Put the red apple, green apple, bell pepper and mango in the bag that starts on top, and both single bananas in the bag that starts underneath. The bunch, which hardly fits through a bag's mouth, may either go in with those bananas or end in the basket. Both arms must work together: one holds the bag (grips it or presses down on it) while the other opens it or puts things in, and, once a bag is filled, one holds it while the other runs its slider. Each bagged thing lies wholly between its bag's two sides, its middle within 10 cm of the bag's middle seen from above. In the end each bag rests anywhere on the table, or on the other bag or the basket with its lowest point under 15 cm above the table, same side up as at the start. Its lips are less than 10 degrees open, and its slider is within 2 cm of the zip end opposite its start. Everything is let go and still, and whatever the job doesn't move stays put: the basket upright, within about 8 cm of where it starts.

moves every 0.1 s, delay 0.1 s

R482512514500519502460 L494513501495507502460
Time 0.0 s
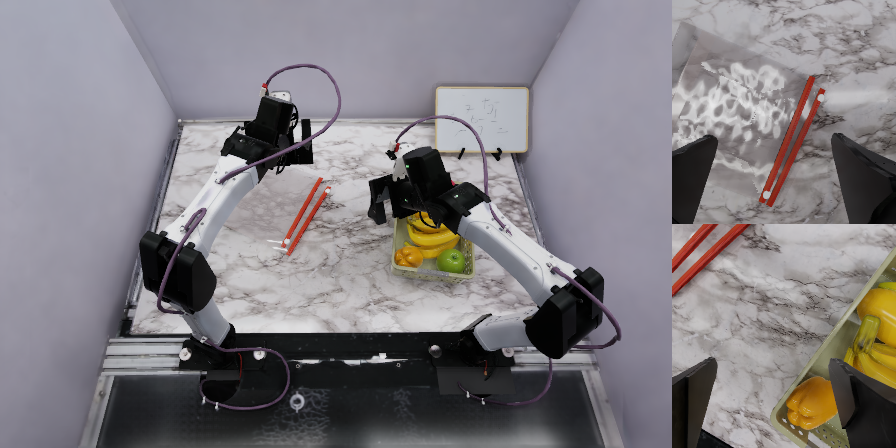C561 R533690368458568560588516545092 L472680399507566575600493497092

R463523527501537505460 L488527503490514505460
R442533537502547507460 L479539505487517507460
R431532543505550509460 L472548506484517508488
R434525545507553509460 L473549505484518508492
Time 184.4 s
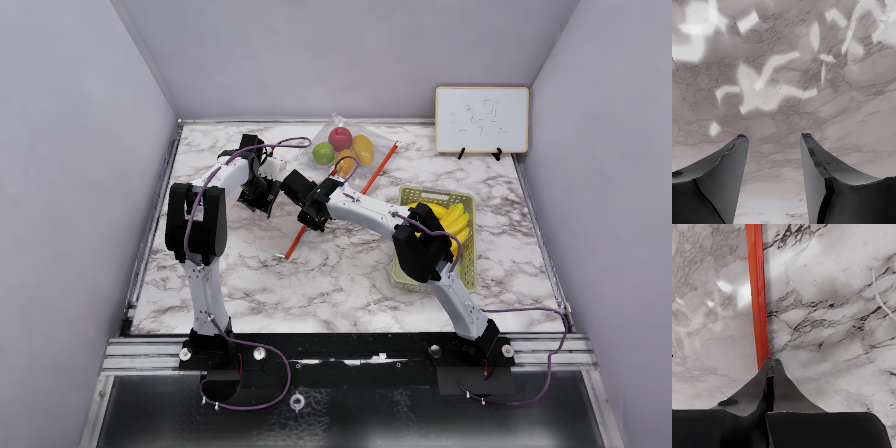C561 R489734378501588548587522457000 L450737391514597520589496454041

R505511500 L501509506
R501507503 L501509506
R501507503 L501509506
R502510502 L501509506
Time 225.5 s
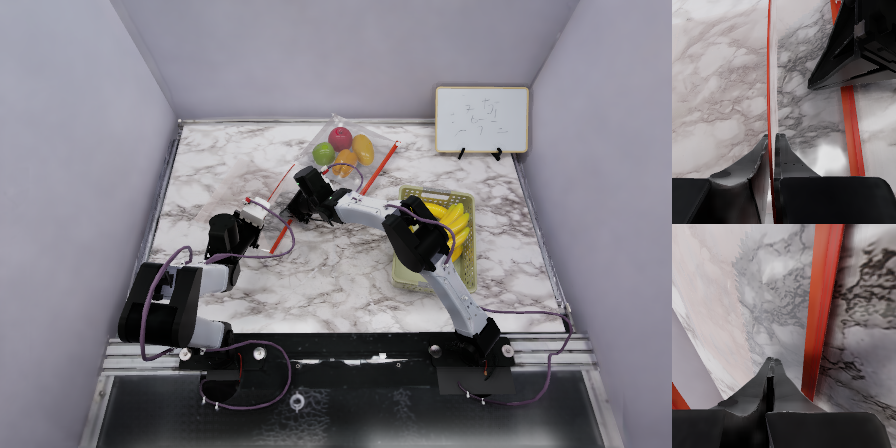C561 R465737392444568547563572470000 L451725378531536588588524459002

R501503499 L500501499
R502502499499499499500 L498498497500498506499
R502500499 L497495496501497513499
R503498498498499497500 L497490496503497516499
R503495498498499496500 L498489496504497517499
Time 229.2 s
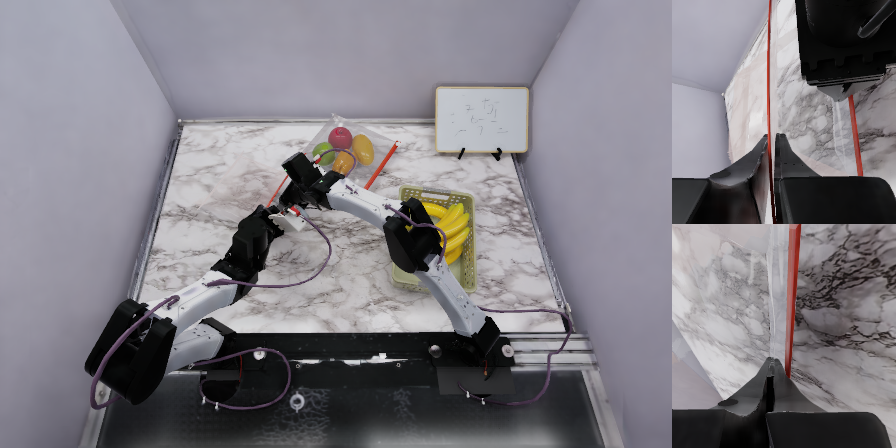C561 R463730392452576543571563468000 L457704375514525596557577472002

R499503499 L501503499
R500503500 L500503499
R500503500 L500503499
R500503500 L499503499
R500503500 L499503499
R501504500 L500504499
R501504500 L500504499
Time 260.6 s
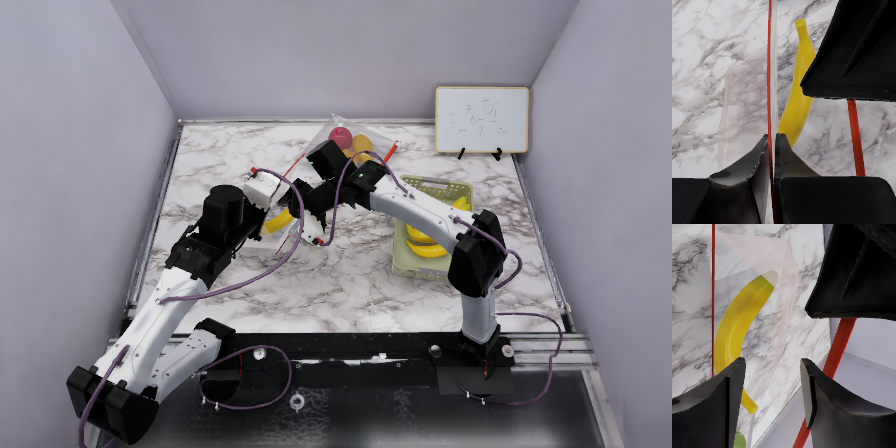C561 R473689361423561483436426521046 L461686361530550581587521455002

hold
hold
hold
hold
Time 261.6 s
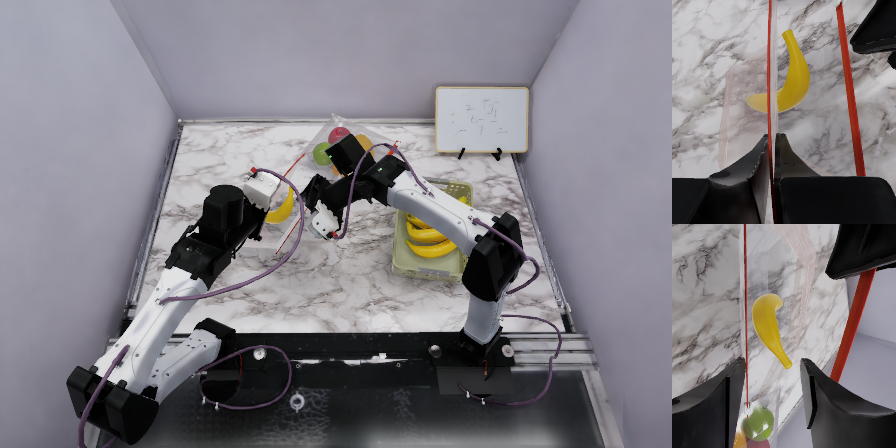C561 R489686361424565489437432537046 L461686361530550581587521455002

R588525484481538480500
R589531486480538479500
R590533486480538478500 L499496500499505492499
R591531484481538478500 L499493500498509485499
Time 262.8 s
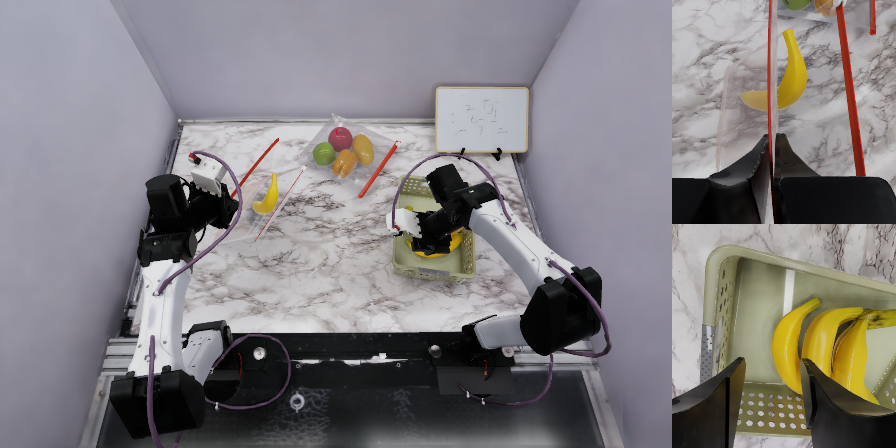C561 R562712349463593505500495600046 L442682367541541581591490459002

R515500490496505493500 L507493499501504495499
R509498491497502494500 L508493498501504496499
R508498491498501495500 L507494499501503497499
R508498492498501495500 L506494499501503497499
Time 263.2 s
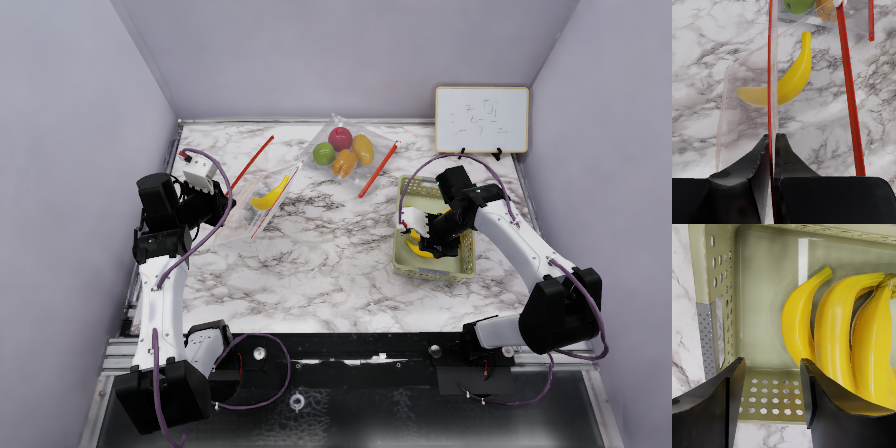C561 R563712349465593505503496600046 L443682367543541580590488458002

R506498493499500496500 L505494499501502498499
R504498495499500497500 L504495500
R502499497 L502496500
L501498500
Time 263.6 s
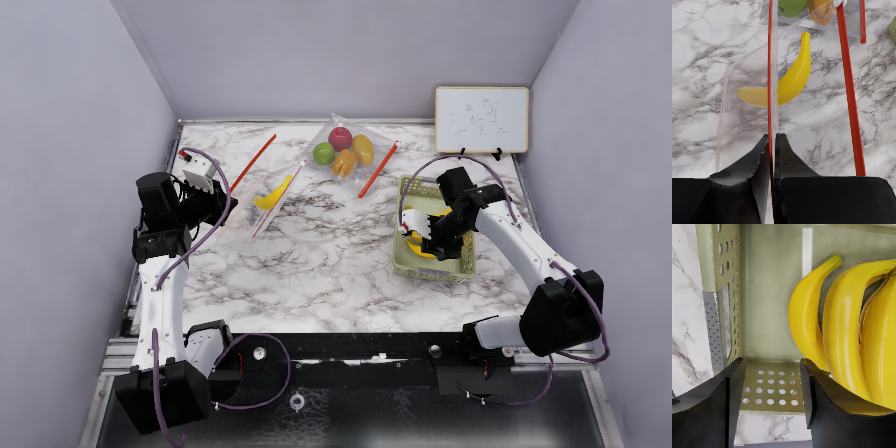C561 R565712347468595503503498600046 L444681367546540580589486456002

hold
R498499502
R498499502
R498499502
R499499502
R499499502
R499499502
R499499502
R499499502
R497511512507500502500
R494522522514500503500
R494524522515500503500
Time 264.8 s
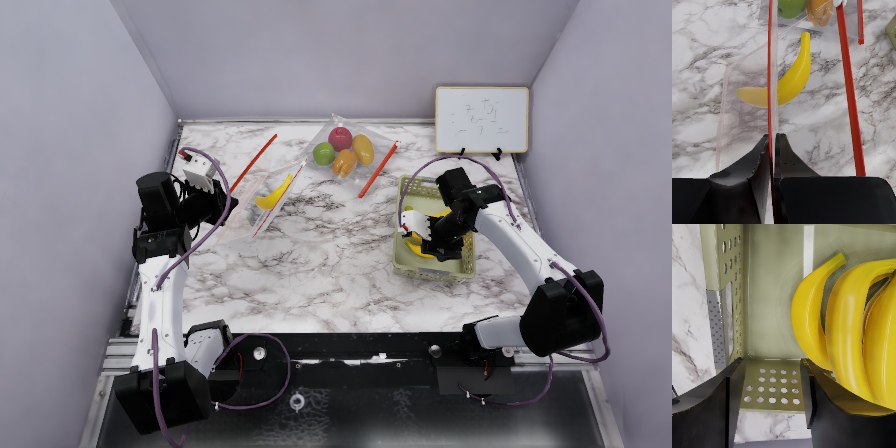C561 R565714348468595506503495600046 L444680367546539580589486456002

R496530520513500502500
R496529519512500501500
R498524515509501501500
R500523514508501500500
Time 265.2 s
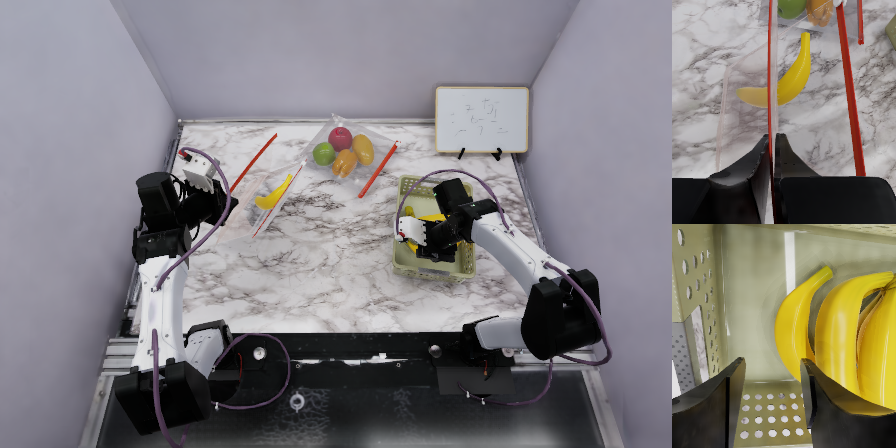C561 R564723351466593514503487599046 L444680367546539580589486456002

R500520517509501500500
R501517514508501499500
R502518511506501499500
R502516511506500499500
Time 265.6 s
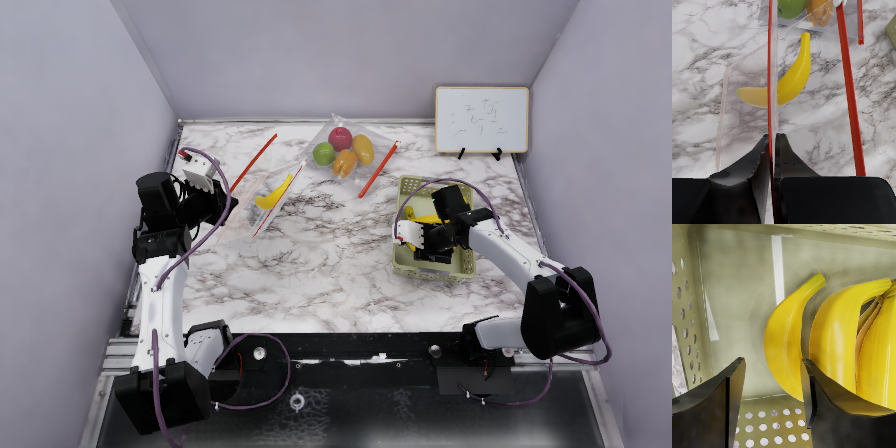C561 R564726353466592519503481598046 L444680367546539580589486456002

R501518509504500499500
R502519508504500499500
R502517508503500499500
R502515506
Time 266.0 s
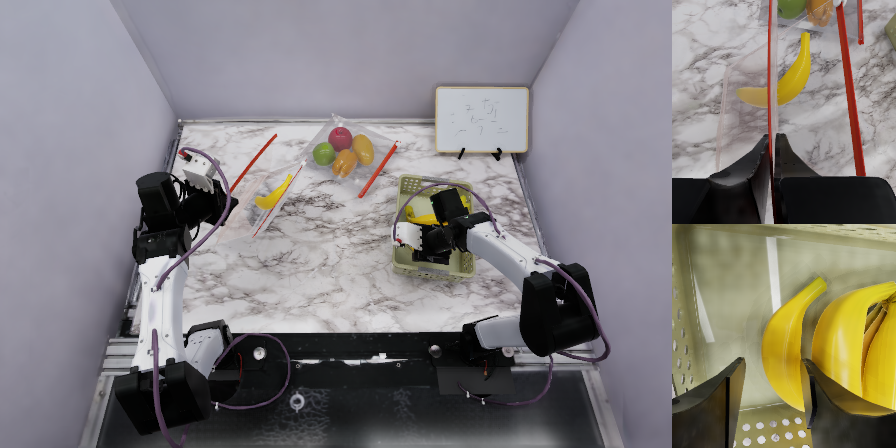C561 R564730354466592520503479598046 L444680367546539580589486456002

R503514504501500499500
R503515503
R504516501
R503513501
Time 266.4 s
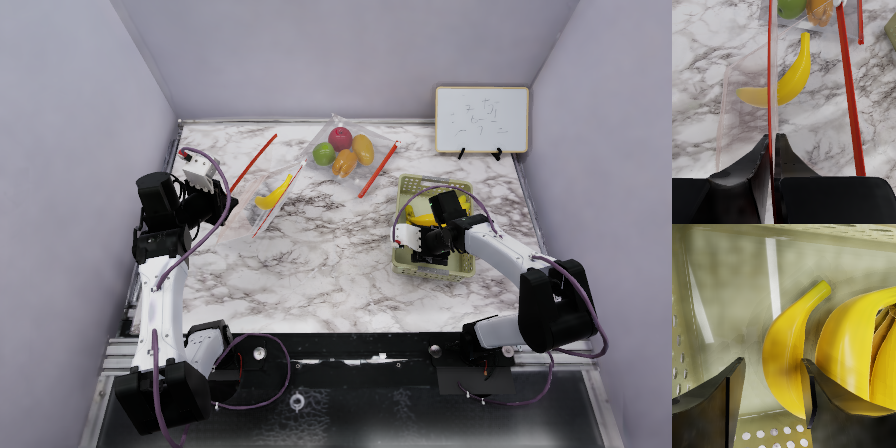C561 R564732354466592520503480598046 L444680367546539580589486456002

R503511501
R503510501
R504509501
R504509501
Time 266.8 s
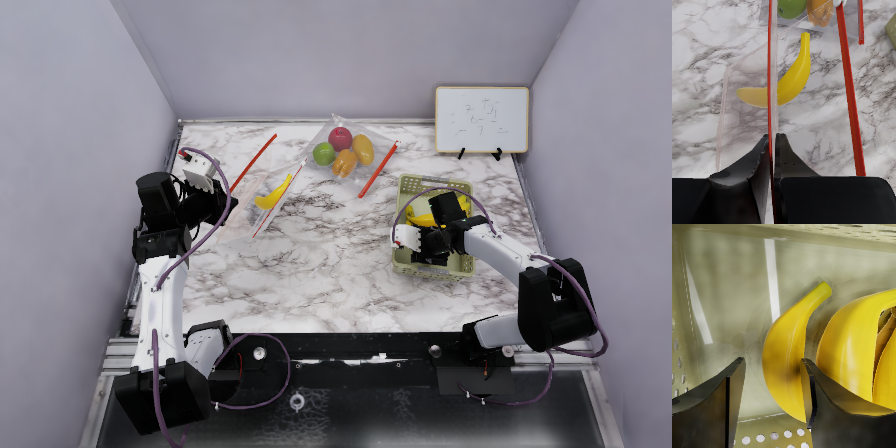C561 R564733355466592521503479598046 L444680367546539580589486456002

R504509500
R503508500
R503507499
R503506498
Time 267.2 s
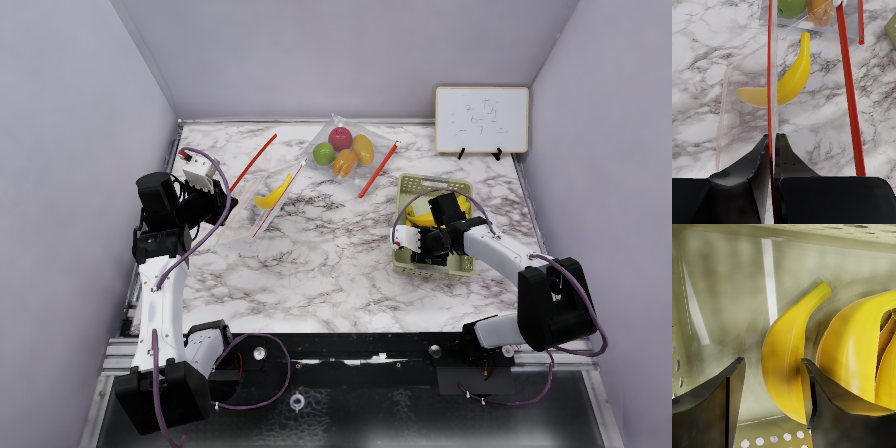C561 R564733355466591522503477597046 L444680367546539580589486456002

R503505497
R502504496
R502503496497501499500
R502503495497501499500
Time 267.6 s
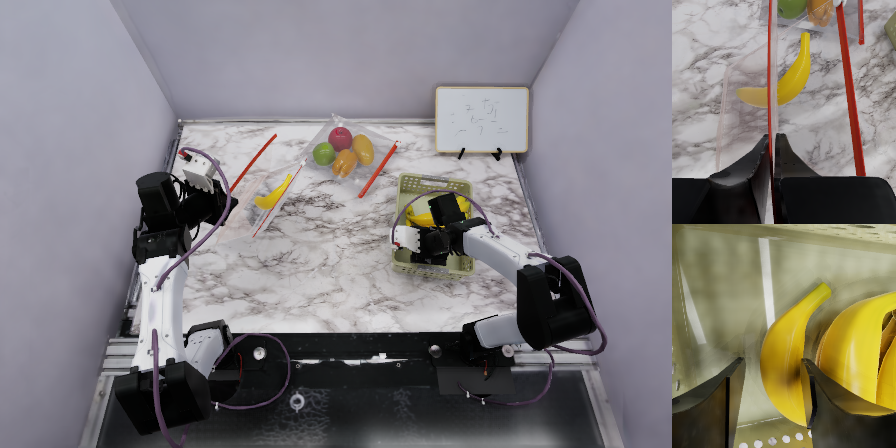C561 R564734356466591523502476597046 L444680367546539580589486456002

R502503495497501499500
R502502495497500499500
R502502495497501499500
R502502495497501499500
R502502495497501499500
R502502495
R502501495
R501503496
R501505496
R500505496497500499473
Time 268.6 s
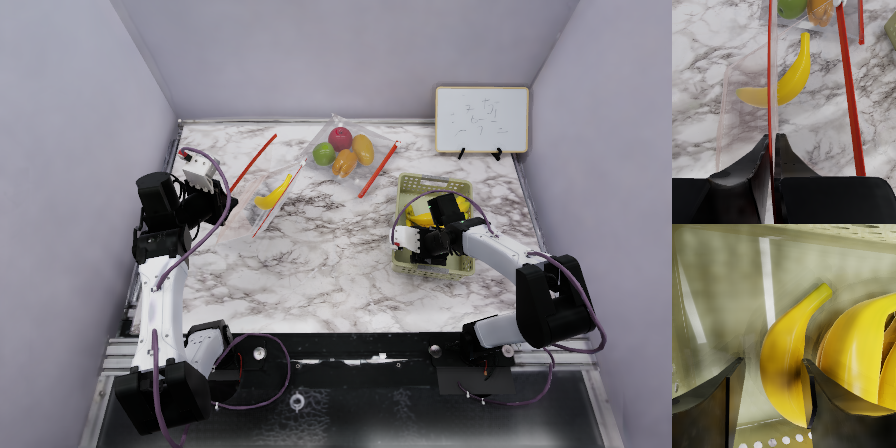C561 R564735356467592523502477597046 L444680367546539580589486456002

R501504496497500499473
R500504495497500500479
R500504492496500500488
R500504492496500500488
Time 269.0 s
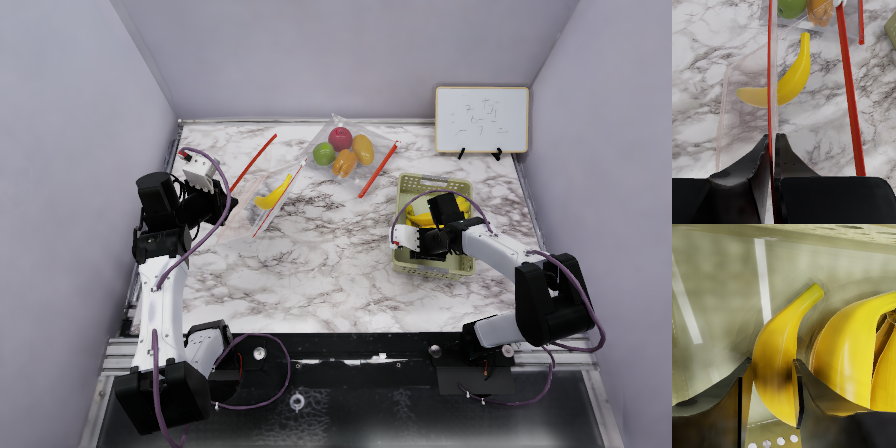C561 R564734357467591524503475597032 L444680367546539580589486456002

R500504492496500500488
R498496484493504499490
R497487477490508498490
R493478475490510498490 L502502499502498504499
R491469474490511498490 L503505499504496508499
R489461479493512499490 L508507496505496511499
R488455486497514500490 L509513494505496512499
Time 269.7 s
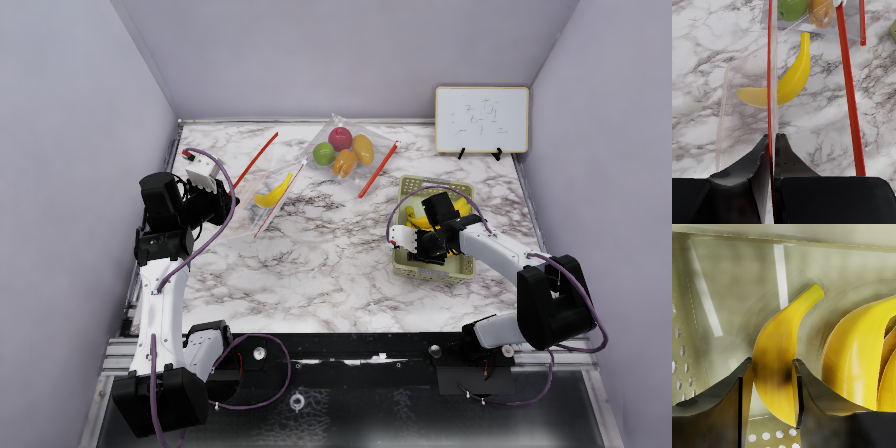C561 R562731351472594516509486599032 L447678366544537582589493456002

R489451492498521500490 L508520493503495512499
R490450493498527500490 L507523494502495513499
R489450494495534502490 L511523492502497512499
R488451494494539503490 L516521491502500511499
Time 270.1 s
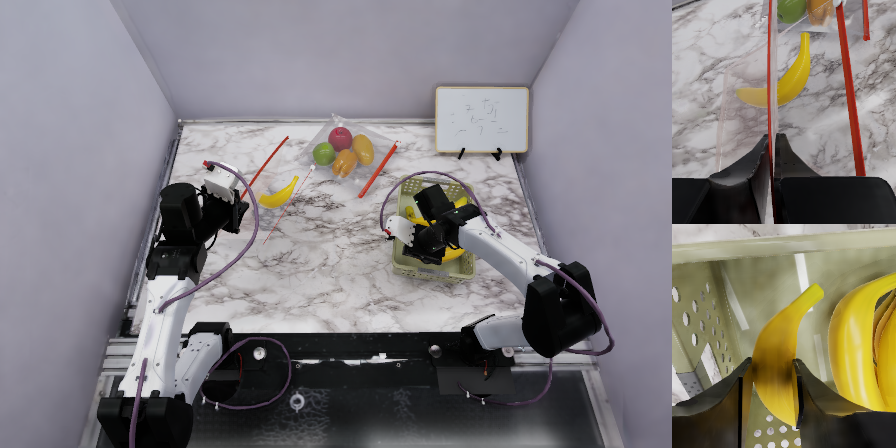C561 R559719349477596517532491594032 L454681362541537583589506454002

R481453498492541505490 L509519494501500508499
R474457502491541507490 L501516498500498505499
R460460507488539511490 L493514502499496504499
R451462509487538515490 L492514503498496503499
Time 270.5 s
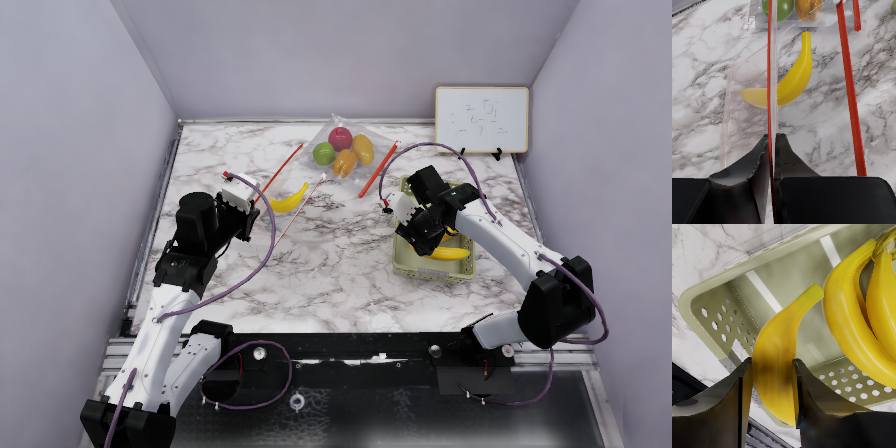C561 R552709352478596516564502576032 L457682361541537583587511453002

R442462512487537519490 L494513502498497502499
R436462512486536521490 L495513501498498502499
R434460512486536522490 L496512501
R433459514486536523490 L497508501
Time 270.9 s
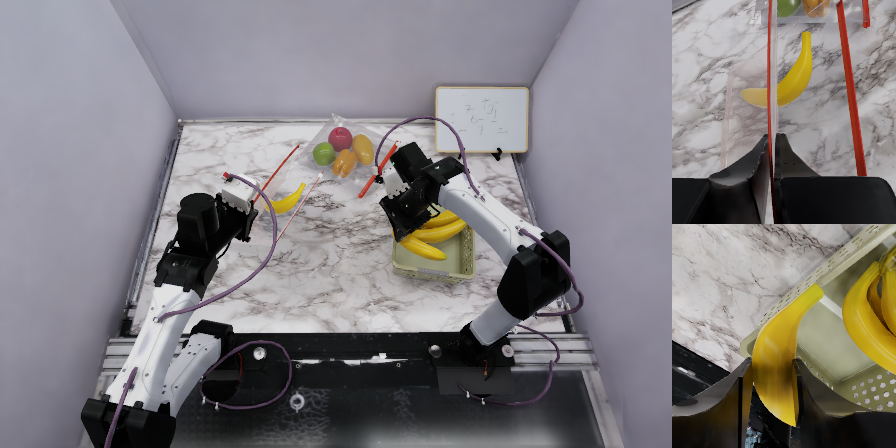C561 R538704358471595513583518553032 L456684361539539583588511454002

R434458513486536523490 L498503501
R434458513486536523490
R433457515486535523490
R432456516487535523490
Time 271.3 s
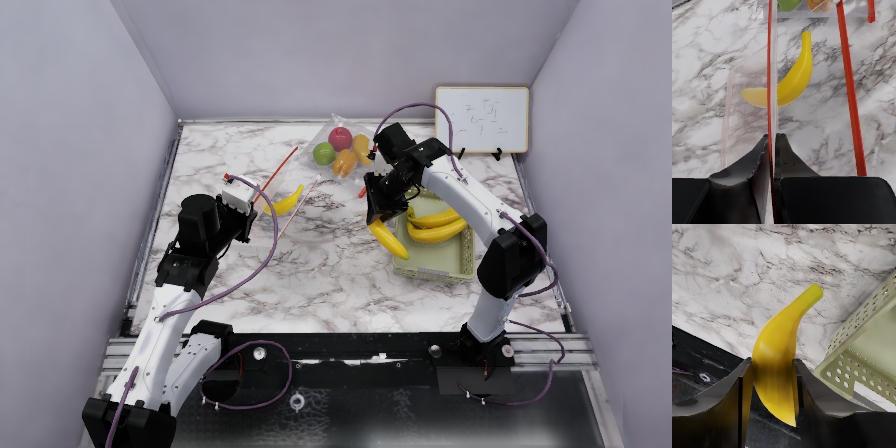C561 R520697365459590513591540514032 L456685361538539584588512454002

R432454518487536524490
R432452520488536525490
R431450522489536526490
R429448524489536527490
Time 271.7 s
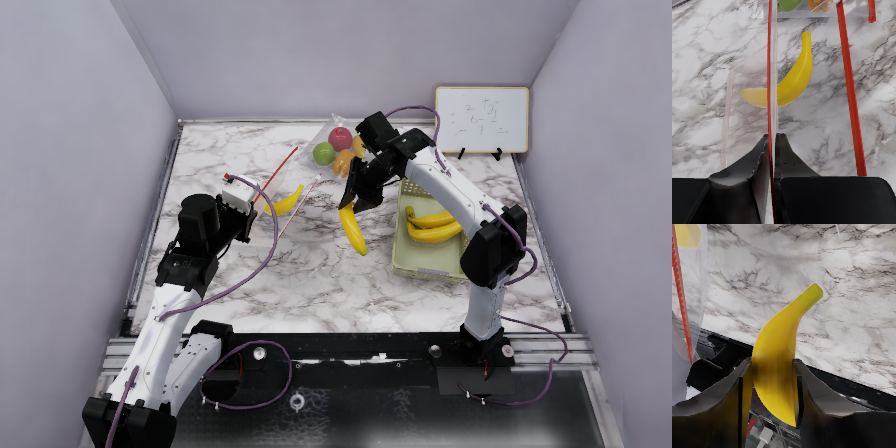C561 R506692370451586516584551481032 L456685361538539584588512454002

R430448524490536527490
R432447523490536527490
R434449519493530524490
R437449518496525522490
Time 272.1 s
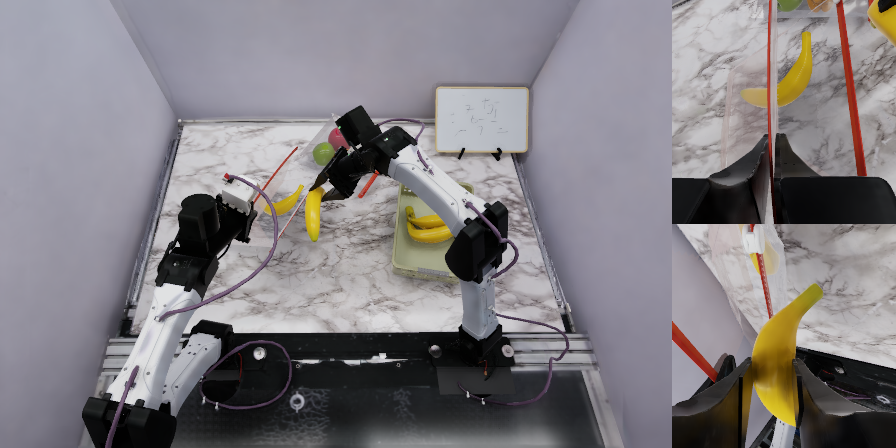C561 R486685376443579524560560447032 L456685361538539584588512455002

R454455513500517517490
R472462508502511513490
R482465502504505511490 L506499498500503499499
R485464500506502511490 L507499498500504498499
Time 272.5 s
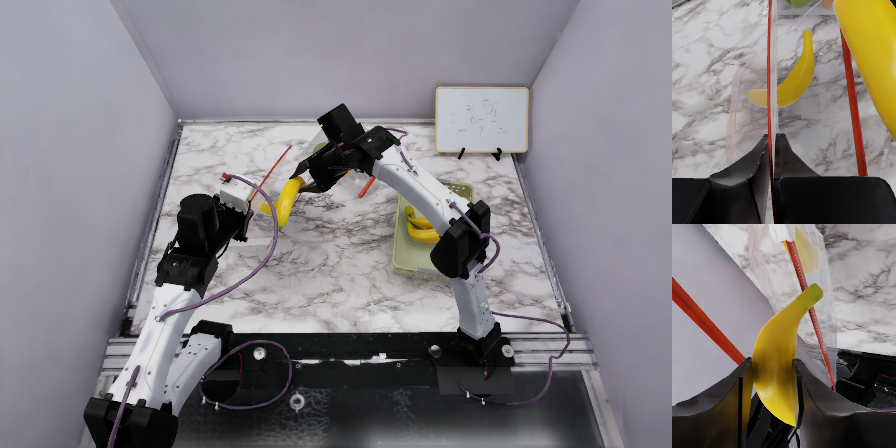C561 R481684380443578528551559437032 L453685362534540585590513458002

R485464499507500510490 L507499498500504498499
R486466499508499509490 L507499498500504498499
R487468498508498509490 L507500497499503499499
R489475497506497508490 L506501497499503499499
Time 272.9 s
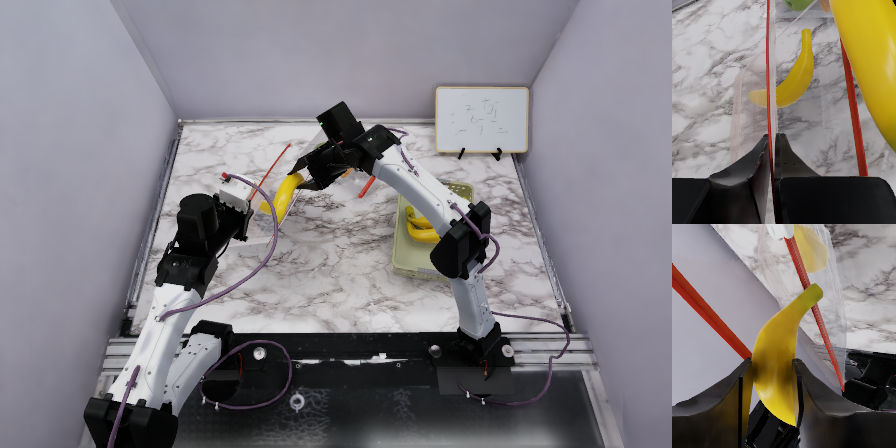C561 R479680381441575531547563438032 L453685363534538586590514458002

R492482496504497506490 L506502496498503499499
R495485497503498505490 L507502496498504499499
R498488497502498504490 L507502496498504499499
R500493497 L506502496498503499499
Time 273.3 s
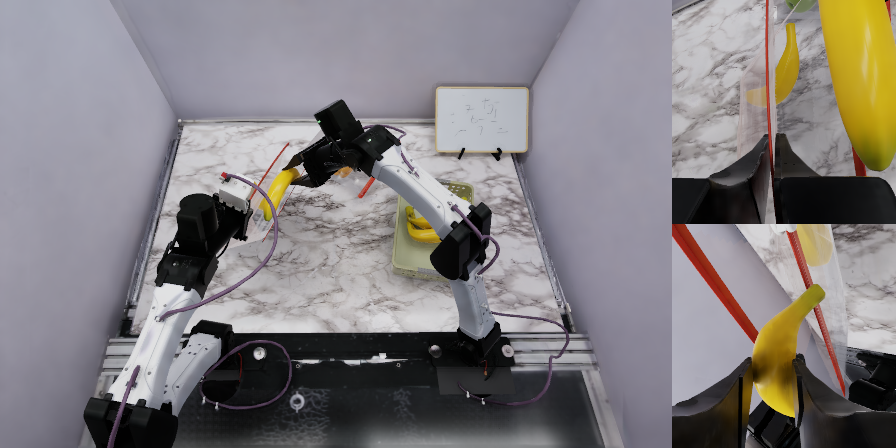C561 R476674380436569534544569443032 L455685362536539585589513456002

R502501497 L505502497498503499499
R506510498497500496490 L498501500
R511515502496503494490 L487500505500493502499
R513515504497503493490 L485499506501491502499
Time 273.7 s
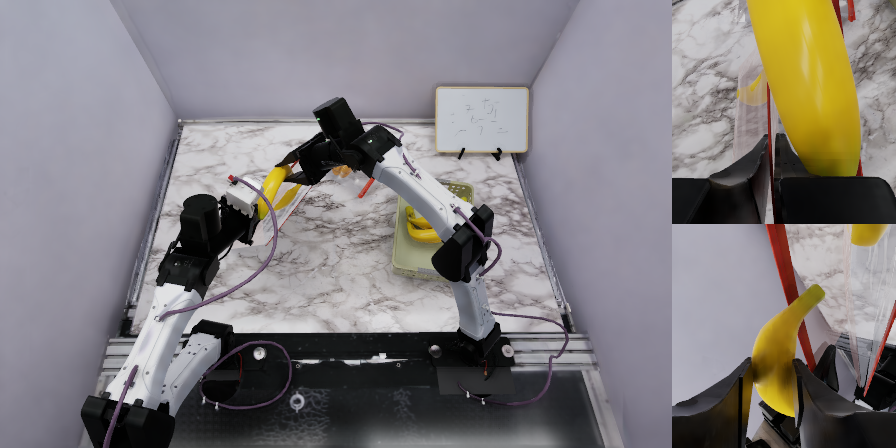C561 R474672378432566532543571445032 L459685360545539580585510448002

R512515504497503493490 L485499506501491502499
R510514503497503494490 L486499505501492502499
R508510504498503495490 L489499504501494502499
R506508505499502497490 L493499503501496502499
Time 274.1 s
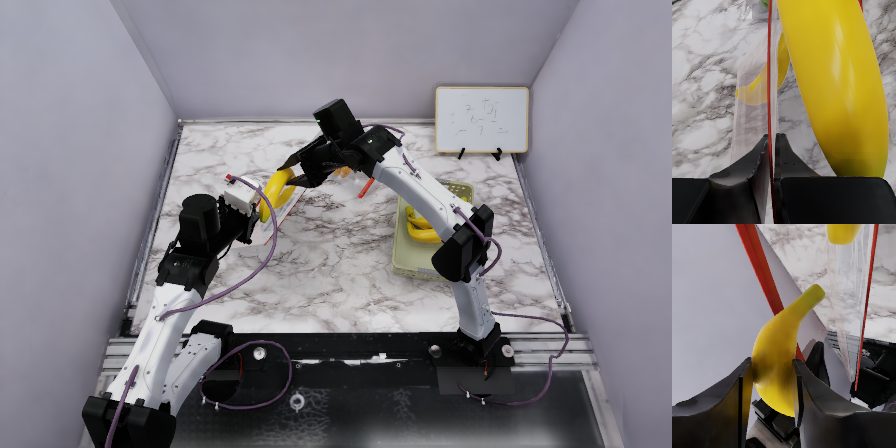C561 R475674377435569531545568442032 L457686361540540582587510452002

R504505505 L497498502
R501503505 L499498501
R499502503 L501498500
R498502501 L502498500
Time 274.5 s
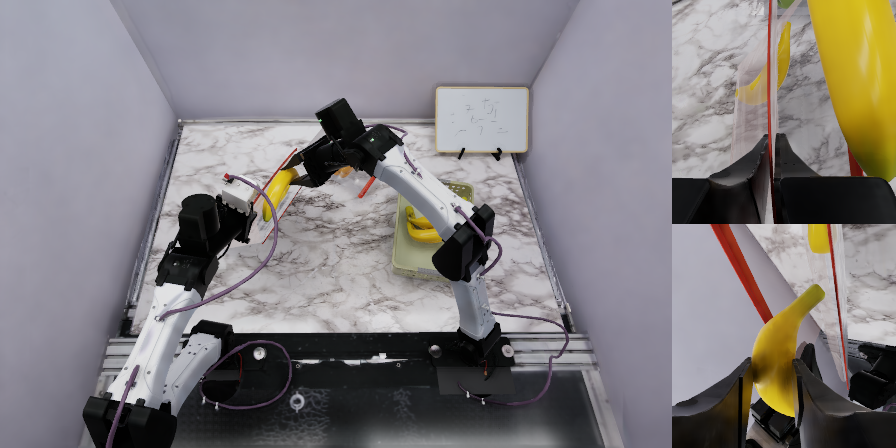C561 R477675379437571532546567441032 L455686361538540584588512455002

R497502500 L502498500
R497502500 L502498500
R498502500 L501498500
R498501501 L501498500
R498501500 L501498500
R498501500 L501498500
R498501500 L501498500
R498501501 L500498500
R498501501 L500498500
R498500500
R499498500
R499496500
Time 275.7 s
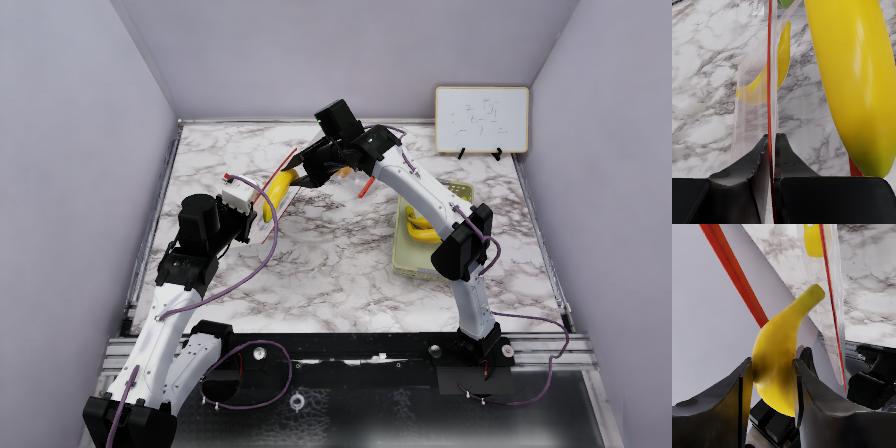C561 R477676379437571531546566441031 L455685361538540584588512455002

R499496500
R499496500
R499497500
hold
